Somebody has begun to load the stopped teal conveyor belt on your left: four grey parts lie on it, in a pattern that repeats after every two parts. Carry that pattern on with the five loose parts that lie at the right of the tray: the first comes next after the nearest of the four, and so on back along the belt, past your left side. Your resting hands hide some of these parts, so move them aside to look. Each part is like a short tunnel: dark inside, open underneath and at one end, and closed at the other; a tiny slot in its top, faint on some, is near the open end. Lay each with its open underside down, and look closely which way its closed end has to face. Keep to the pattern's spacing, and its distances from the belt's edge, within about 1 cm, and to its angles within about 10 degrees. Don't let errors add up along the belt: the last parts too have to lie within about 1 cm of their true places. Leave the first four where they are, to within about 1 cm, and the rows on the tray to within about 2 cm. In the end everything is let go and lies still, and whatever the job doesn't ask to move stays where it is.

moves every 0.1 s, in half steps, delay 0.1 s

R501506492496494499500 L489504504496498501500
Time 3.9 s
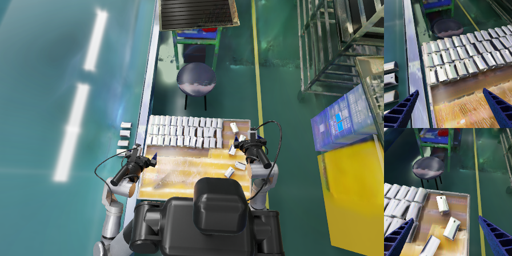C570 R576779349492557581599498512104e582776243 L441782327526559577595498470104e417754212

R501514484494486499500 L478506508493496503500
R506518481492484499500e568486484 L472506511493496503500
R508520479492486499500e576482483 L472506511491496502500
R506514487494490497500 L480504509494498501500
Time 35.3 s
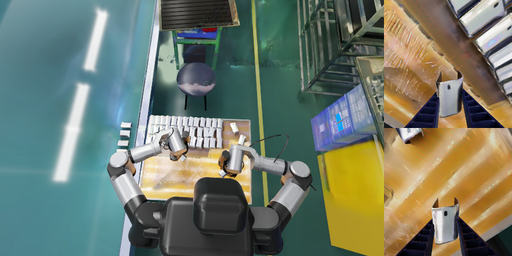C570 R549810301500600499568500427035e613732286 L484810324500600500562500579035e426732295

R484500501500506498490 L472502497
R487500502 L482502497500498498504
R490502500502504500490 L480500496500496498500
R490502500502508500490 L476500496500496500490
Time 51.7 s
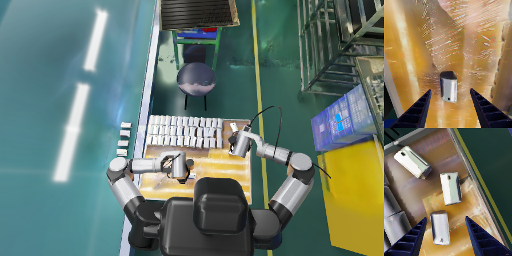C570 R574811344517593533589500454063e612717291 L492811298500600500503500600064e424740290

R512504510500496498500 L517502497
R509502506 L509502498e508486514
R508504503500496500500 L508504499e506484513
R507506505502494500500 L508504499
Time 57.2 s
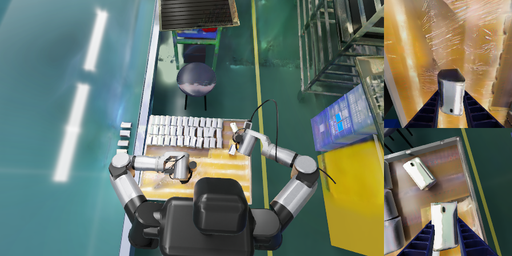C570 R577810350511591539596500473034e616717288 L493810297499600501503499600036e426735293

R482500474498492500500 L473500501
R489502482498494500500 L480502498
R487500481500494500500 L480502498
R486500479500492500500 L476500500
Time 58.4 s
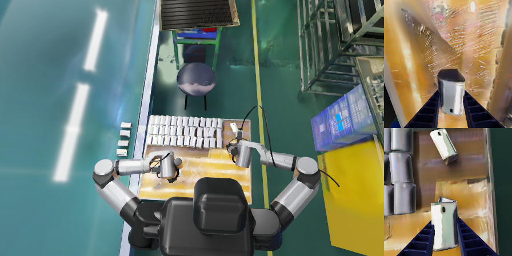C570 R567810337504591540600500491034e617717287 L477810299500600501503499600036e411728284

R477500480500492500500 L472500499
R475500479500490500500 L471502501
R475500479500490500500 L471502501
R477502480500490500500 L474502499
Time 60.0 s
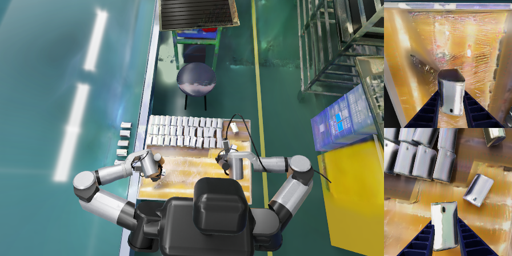C570 R549810323494592540599500516034e613722289 L455810300500600500504500600036e399715270

R472500485500490500500 L469502500
R472500487500490500500 L469502500500498500490
R474500487502490500500 L469502500
R474498487502490500500 L469502500
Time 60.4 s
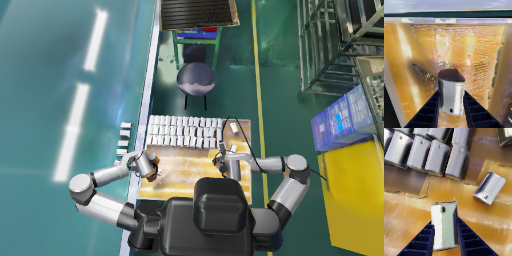C570 R543810320490591540597500523034e610724291 L448810300500600501503499600036e397711266

R475500483500490500500 L469502500
R480500488500492500500 L477502502
R479500490500492500500 L477502502
R477498492500492498500 L473500501
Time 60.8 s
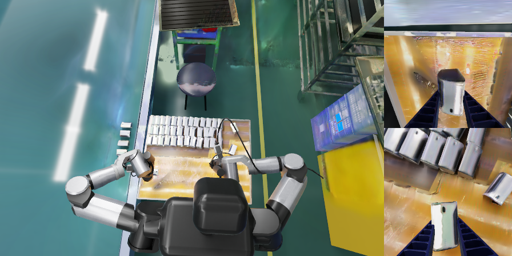C570 R539810318488591539596500528034e608725292 L444810300500600500503500600036e396708264

R471498491500490498500 L467502500
R472500489500490500500 L469502500
R474500489500492500500 L469502500
R474500489500490500500 L467502500
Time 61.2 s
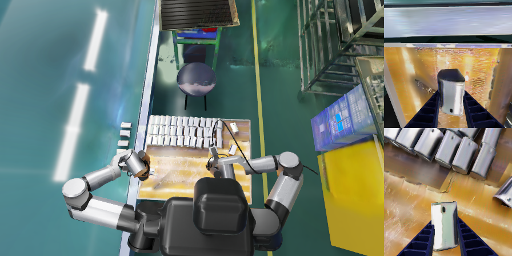C570 R534810316486592538594500534034e604726294 L439810300500600501503499600036e395705262

R473500491500490500500e483516503 L468502498
R481500494500494500500e487514502 L476502498
R479500494500494500500 L476504498
R475500493500492500500 L472504499
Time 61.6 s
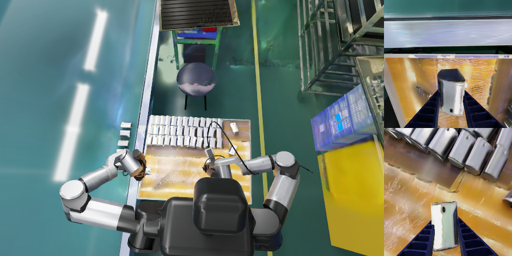C570 R529810314484592537592500540034e601728295 L433810301500600501503499600036e395702260

R471500493500490500500 L466502498
R473500493500490500500 L468502498
R473500493500490500500 L468502498
R473500493500490500500 L468502498
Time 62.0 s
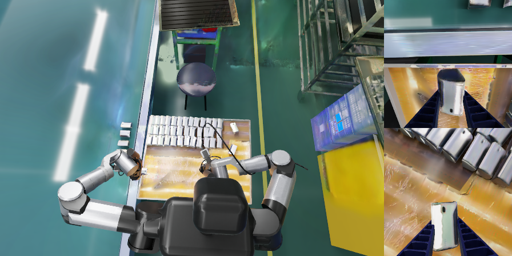C570 R523810312481592536589500546034e597729296 L428810301500600501503499600036e395699258

R471500493500492500500 L465504500
R477500494500494500500 L474504497
R478500496500492500500 L474502497500496500490
R476500496500492498500 L472502499
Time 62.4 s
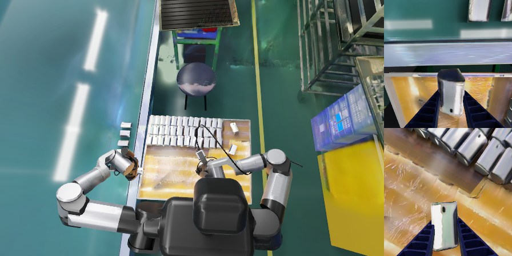C570 R518810311479591535586500551034e593730298 L422810301500600501503499600036e395697256

R470500495500492500500e477512502 L466502498
R472500495500490500500e480514500 L468502498
R472500497500492500500 L468502498
R470500497500492500500 L468504498
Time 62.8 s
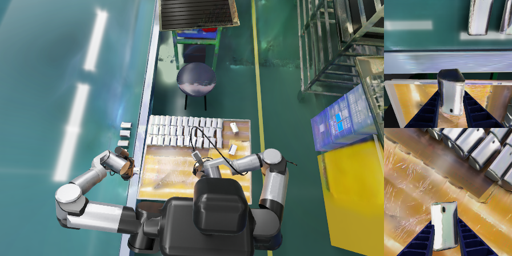C570 R513810310477592533582500557034e589731299 L417810301501600501502499600036e395695255

R470498497500490500500 L466504498
R478498498500492500500 L474502497
R478500500500494500500 L474502497
R472500499500492500500 L470504497
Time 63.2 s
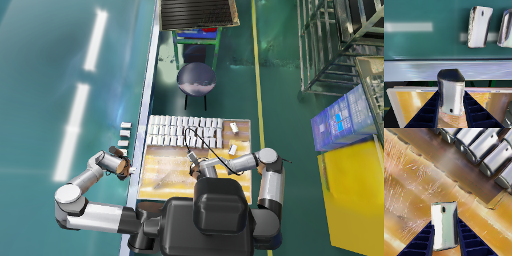C570 R508810309476592532579500562034e585732300 L411810301500600501502499600036e395694255

R468500498500490500500 L466504498
R470500499500490500500 L466504498
R470500499500492500500 L466504498
R470500499500492500500 L466504498
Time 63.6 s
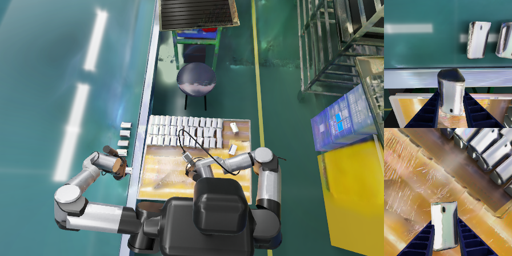C570 R501811309474592530574500567034e580732300 L405810301501600501502499600036e395694254

R470500499500490502500e480510498 L466504498
R478500500500494502500e488510498 L474502497
R478502500500492500500 L474504497
R471502501500488500500 L472508497
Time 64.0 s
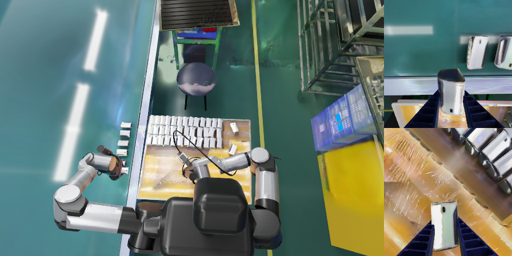C570 R496811308472592528570500571034e577733300 L400811301500600501502499600036e395694254

R469504500500486500500 L468510496
R471504501500486500500 L470512497
R473504501500488500500 L470510497
R477512502500488500500 L474518497
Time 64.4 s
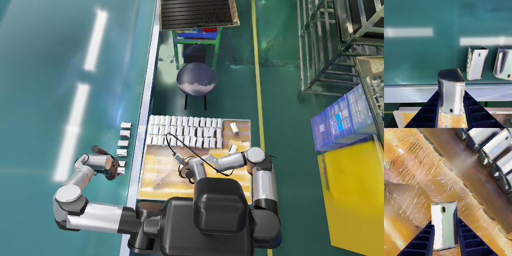C570 R491811308469592525563500578034e573733301 L395812301500600501502499600036e395695254

R480520500500488500500 L480524496
R482524501500488500500 L483528495
R482524499500488500500 L482528497
R488518500500492500500 L486524497
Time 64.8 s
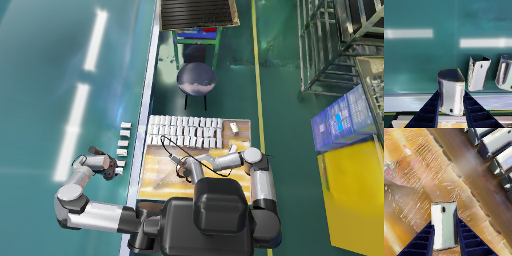C570 R486815309466591523555500583034e570734300 L391816301500600501502499600036e394699255

R494522499 L492524497
R498528498 L497528495
R500530498 L499532496e496534497
R500524498 L497526495e497530495
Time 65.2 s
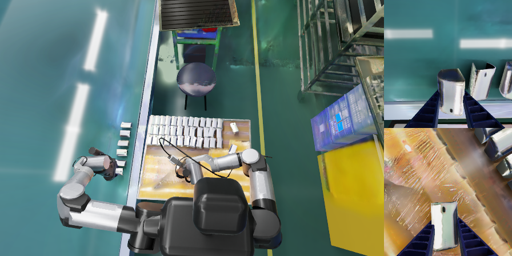C570 R485820309466591522553500585034e569736299 L390821301500600501502499600036e394703256

R500522500 L499524496
R498524498 L496524497
R500516498500500500521 L500518498500500500515
R500508498498500500521 L498510498500500500515
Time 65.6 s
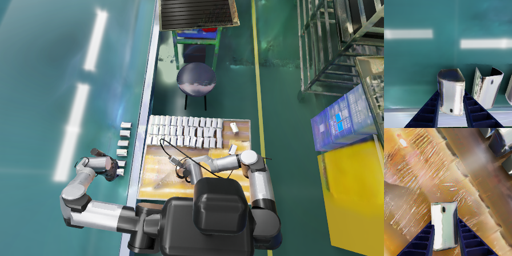C570 R485824309466591522553500585037e568738298 L390825301500600501502499600037e393707255

R498492500500500500514 L498494498498500500510
R498480500 L499480496
R498478500 L496476499
R502478502 L502476500
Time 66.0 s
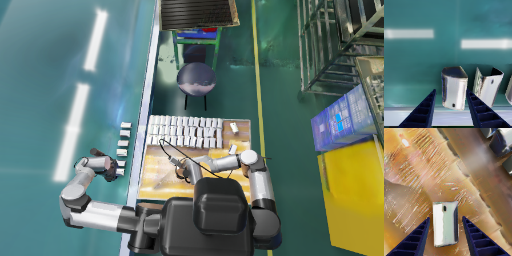C570 R485823308466592522553500585053e568737299 L389823301500600500501500600049e393706255

R502474500500504500500 L504474499
R502472502 L506472501500504500500
R500472500500504500500 L506472501
R502476502500506500500 L506476501
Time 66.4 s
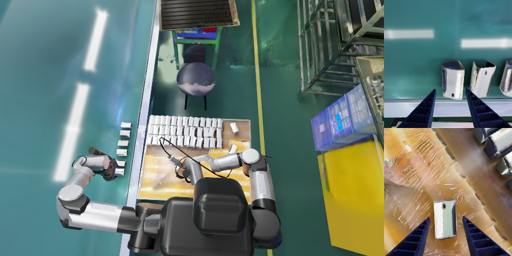C570 R485818308467592522555500584053e569735300 L390818301500600500502500600049e394702255

R508480501500510500505 L512482500500504500507
R518484501500514500505 L522484500500506500507
R520484502500514500500 L528484503500508500500
R520486502500514500500 L528486503500508500500
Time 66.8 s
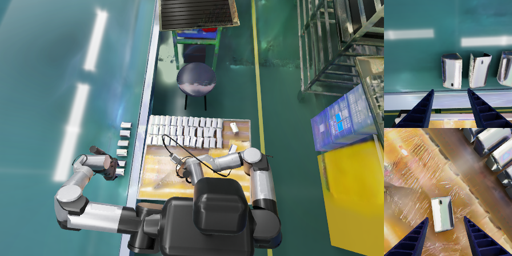C570 R488814309469592525561500579058e570734300 L393814301500600500505500600055e394698254

R518488501500514500500e513508496 L524488502500506500500
R520492502500512500500e517510495 L524492502
R522494500500512502500 L526494503500504500500
R524494502500510500500 L530496503500506500500
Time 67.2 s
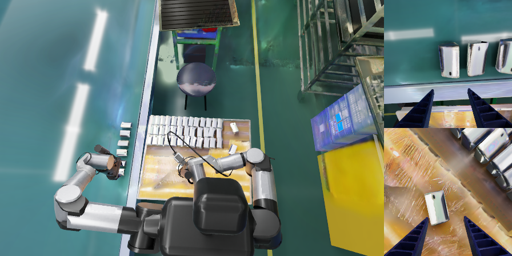C570 R492812309471592528569500573058e573735300 L398812301500600500509500600055e394696254

R524496502500510500500 L530496503502506500500
R524496502500510500500 L530496503
R526496501500510500500 L530494503500504500500
R524494502500510500500 L530494503500506500500
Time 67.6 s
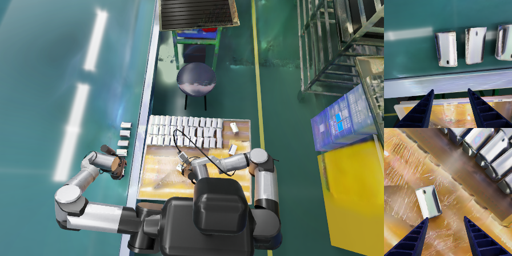C570 R497811309473592530574500567058e577735300 L404811302500600500511500599055e394696254

R516496501500508500500 L522498502
R516498503500508500500 L522500500500504500506
R522500504500510500500 L528500503500504500506
R528500505500510500500 L534500504500506498500
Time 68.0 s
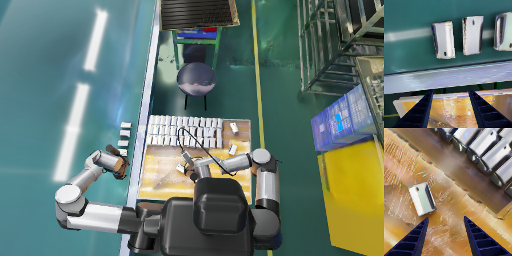C570 R502810310476592532579500562058e580735299 L409810302499600500514500599061e394696255

R526498503500510500500 L532500504
R526498505500510500500 L532500502500504500500
R524498504500510500500 L532500502500506500500
R526500505500512500500 L532500502
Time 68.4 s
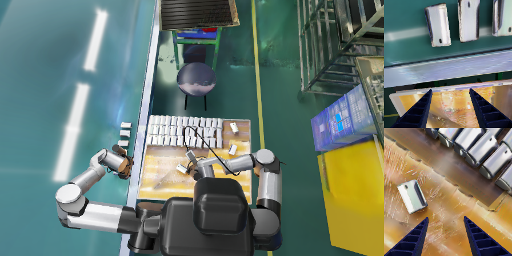C570 R506810311477592533582500557058e583735299 L414810303499600500517500599061e394698256

R516500501500508500500e516512491 L522500502
R518500503500506500506e516512491 L524500502500504498500
R520500504500508502506 L528500503500506500500
R525500507500512500500 L532502504
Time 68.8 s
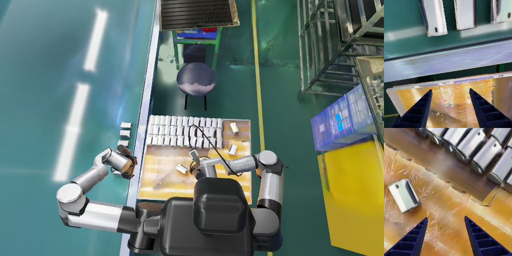C570 R511810312479592534586500552061e586736297 L419810303500600500519500598061e394699256

R526500505500512500500 L532500504500506498500
R525498507500510500500 L532500502
R525498507500510500500 L532500504500504500500
R525500507500510500500 L534500504500506500500
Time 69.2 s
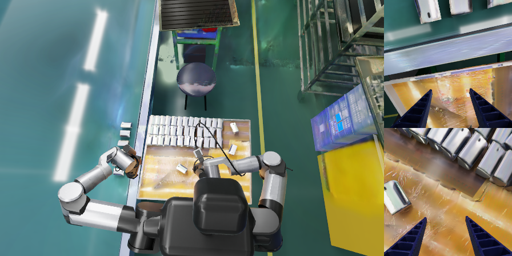C570 R516810313482592536589500545063e590736296 L425810303500600500522500598061e394702258

R518500503500508500500 L524500504
R518500503500508500500 L522500502
R519500506500508500500 L526502501500504500500
R525500509500510500500 L532500502e501530506
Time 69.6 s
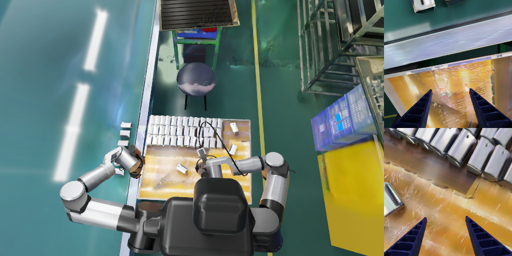C570 R520810314484592537592500540063e593736295 L430810304500600500524500597061e395705260

R525498509502512500500 L532500504500506498500e501530506
R525500509502512500500 L530502501
R525500507500510500500 L531502500500504500500
R525500507500510500500 L532500502
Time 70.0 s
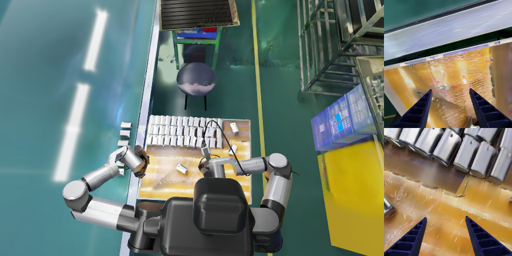C570 R525810315487591539595500532063e596736294 L436810304500600500527500596061e395709261

R517500505500508500500 L522500502500504500500
R517500505500508500500 L522502500
R521498508500510500500 L526502501500504500500
R525500509500510500500e516508489 L533502500498506500500
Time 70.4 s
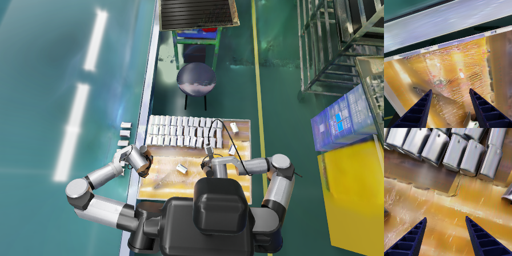C570 R529810317489591539596500526063e599736293 L441810305500600501529499596061e396713263

R525500509500510500500e517508487 L530502501498506500500
R525500509500512500500 L530500501
R523500510500512500500 L530500501500504500500
R524500511500510500500 L532502502500506500500
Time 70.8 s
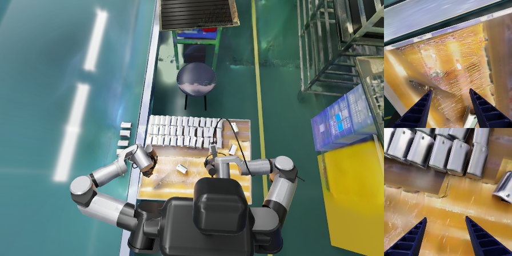C570 R534810318492591540598500519063e602737291 L447810305500600500532500595061e398717267

R517500507500508500500 L522502500
R515500507500508500500 L520502500500504500500
R519500508500508500500 L524502500
R526500511500512500500 L532500502500504498500
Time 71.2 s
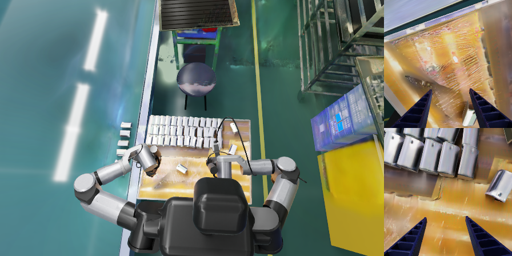C570 R537810320495591541599500514063e604736290 L452810306500600500534500594061e399720270

R524500511498512500500 L530500501500506500500
R523500510498510500500 L530502501
R524500511500510500500 L531502500500504500500
R524502511500512500500 L530500501500506498500
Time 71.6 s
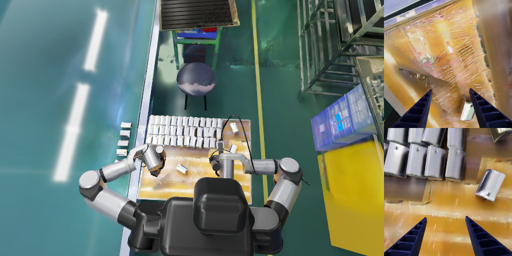C570 R543810322498592540600499506063e606735289 L458810306500600500537500593061e402724273

R515502507500508500500 L520500500
R515500507500508500500 L520502502e513524508
R521500510500510502500 L526502501500504502500e518528513
R524502513500512500500 L533502500
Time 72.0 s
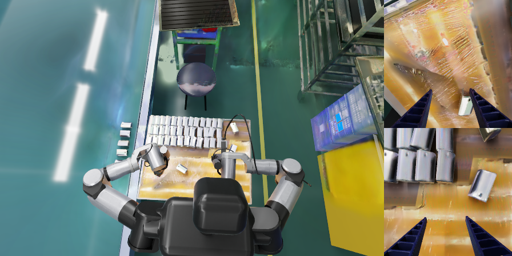C570 R546810324500591540600500500063e608735288 L463810306500600500539500592061e405728276

R524502513500512500500 L530500503500504500500
R522502512500510500500 L528502503
R524502513500510500500 L528502503500504500500
R522502512500512500500 L528502501
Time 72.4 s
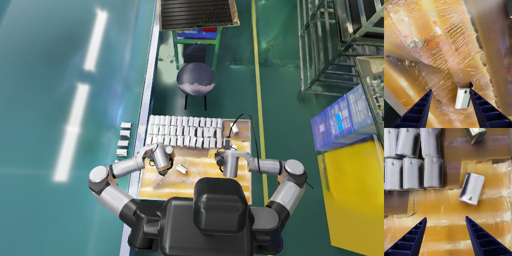C570 R551810327504591541600500492063e610734287 L469810307500600500542500591061e408731279

R515500509500508500500 L520502502500504500500
R515502507500510500500 L520504502
R519506510500514500500 L522504502500506500500
R520506512500514500500 L524504500500506500500
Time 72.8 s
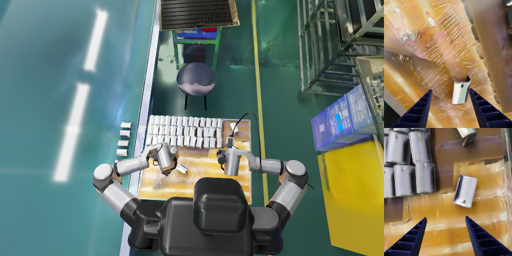C570 R554811328506591540599500485063e611734286 L474810307500600500544500590061e412734282

R518504511500512500500 L522504502
R517504509500512500500 L520504502500504500500
R515504507500510500500 L518504501
R511504506500508500500 L512504500500504500500
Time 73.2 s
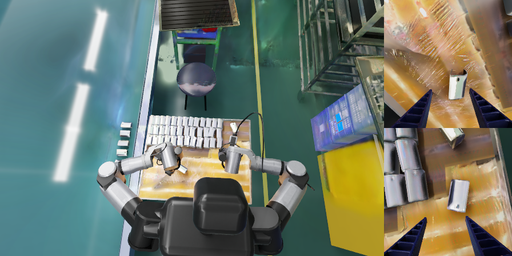C570 R558812331509591540597500477063e611734286 L478811307500600501547499588061e415736284

R511504506500508500500 L512504500
R509504506500508500500 L512506502500504502500
R509504506500506500500 L512506502e512496514
R507504505500506500500 L510506502e508492512
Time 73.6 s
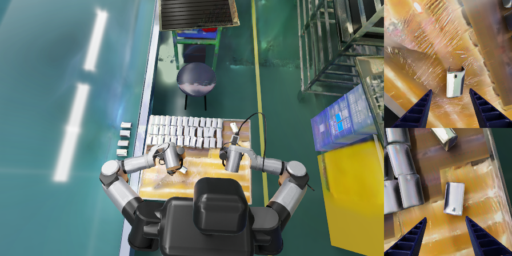C570 R560812332512591539596500472063e612734286 L481812307500600500549500587061e417737286

R508504503500506500500 L510504500500502500500
R506504503500506500500 L508504499
R505504505500506500500 L510504500498504500500
R505504505500506500500 L510506502
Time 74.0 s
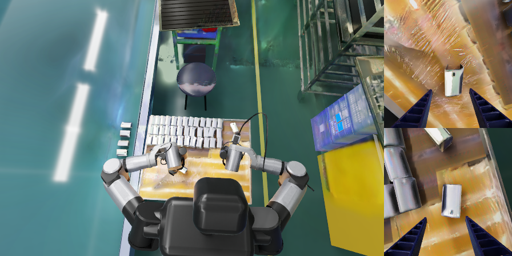C570 R561813332513591539595500468063e612735285 L482812308500600500550500587061e419736288

R507504505 L510506500
R508504503500506500500 L508506499
R507502505500506500500 L508504499500502500500
R507502505500506500500 L510504500
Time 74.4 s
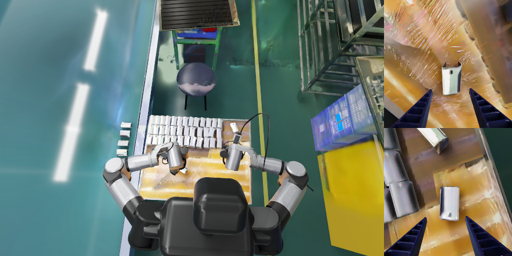C570 R563814333515591538594500465063e611735285 L484813308500600500551500586061e421737289

R505504505 L510504502500504500500
R504504503500506500500 L508504501e506494509
L504504501
hold
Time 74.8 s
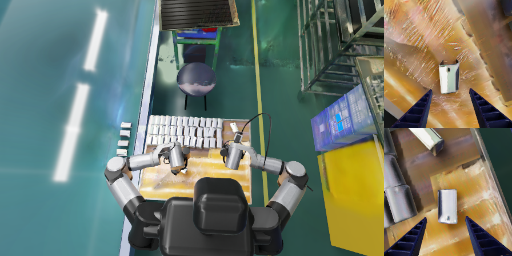C570 R564814334516591538592500462063e611735285 L486813308500600500553500585061e422737290

hold
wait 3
R503512505 L500512500
R504522509 L498524498
R504528509 L499530494
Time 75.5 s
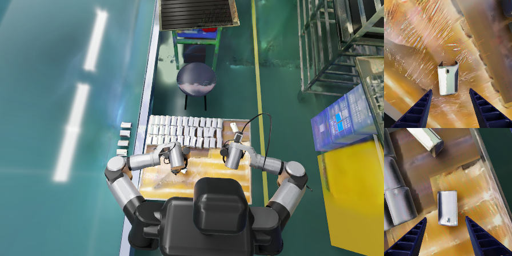C570 R564816335516591538592500461063e611736285 L486815308500600500552500585061e422737290

R502524509 L501528494
R502524509 L501526496
R504526509 L501530496
R505524507 L501528494
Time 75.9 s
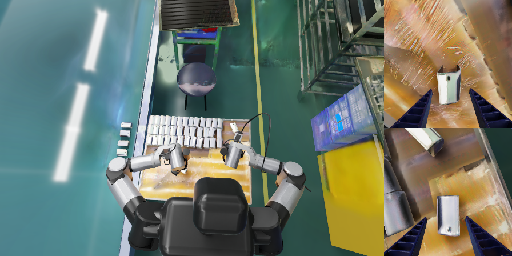C570 R565821337516591538592500461063e610738285 L486821308500600500552500585061e423740289

R505522507498500500486 L501524494500500500488
R502520509500498502486 L503524496500500500488
R501514504500500500470 L503516496498500500471
R502506498500500500477 L501506496498500500478
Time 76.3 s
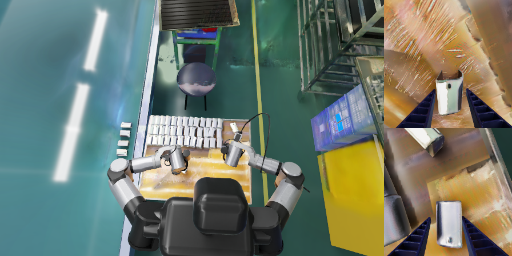C570 R565825339516591538592500461045e609739285 L486825308500600501552500585045e423741288

R498502498500500500488 L501502496500502500489
R500502500500500500494 L503502496500502500494
R500490500500500500494 L503490496500500500494
R500476500500498500494 L503478496500500500494
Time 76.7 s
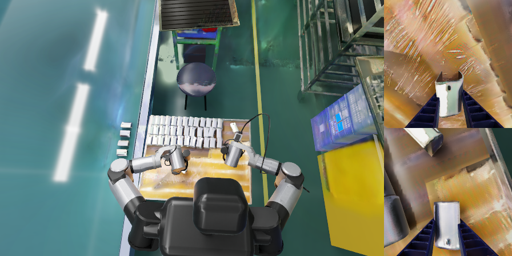C570 R565825339516591537592500461034e609739285 L486825308499600500552500585034e423742288

R500468502500498500504 L502470500500500498504
R500470502 L500472502
R500472502 L500472502
R500470502e504496499 L502468502
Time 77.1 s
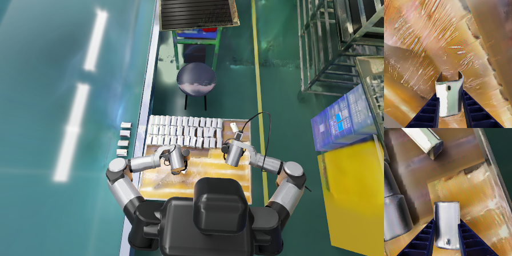C570 R566820338516591537592500461034e610737285 L486820307500600500552500585034e422740288

R498468502e504496499 L501466504
R498470500 L502468502e499494504
R500470500 L502470502e499492504
R499468504 L502470500
